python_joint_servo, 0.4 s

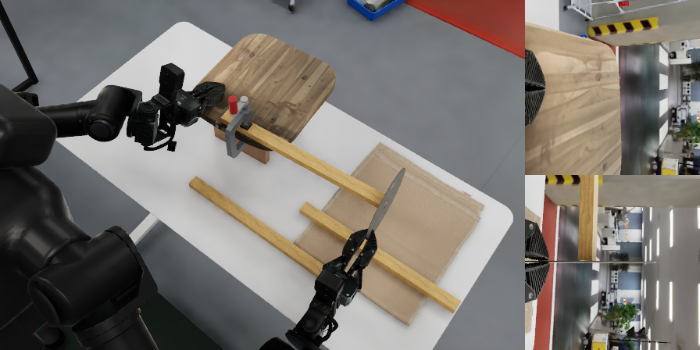R joints 14 -46 10 -81 -45 -35 4, 502 -433 175, 99 10 3, 10 -99 2, 2. L joints -29 30 -49 -109 54 22 57, 592 80 210, 94 -1 -33, -1 -100 0, 0. Camera -68 -611 1270, 41 35 -84, 64 -77 -1
right.servo_j([0.245, -0.797, 0.182, -1.419, -0.783, -0.609, 0.070])
right.gripper.move(0.002)
left.servo_j([-0.511, 0.519, -0.857, -1.902, 0.934, 0.388, 0.986])
left.gripper.move(0.000)

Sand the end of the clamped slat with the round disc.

right.servo_j([0.143, -0.695, 0.229, -1.220, -0.750, -0.677, 0.168])
right.gripper.move(0.000)
left.servo_j([-0.510, 0.520, -0.858, -1.903, 0.941, 0.395, 0.986])
